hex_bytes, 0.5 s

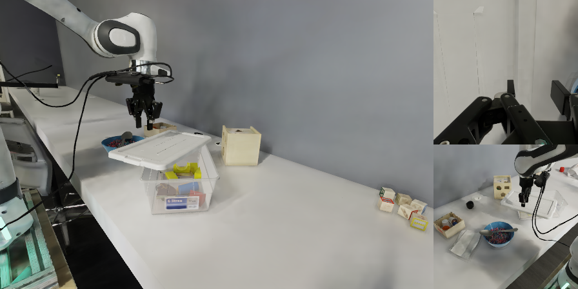R -248 192 736, -2 100 -2, -92 -1 39, 46. Camera 367, 2 32 95, 100 -6 0

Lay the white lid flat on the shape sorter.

8008059057FD7FC7F879D
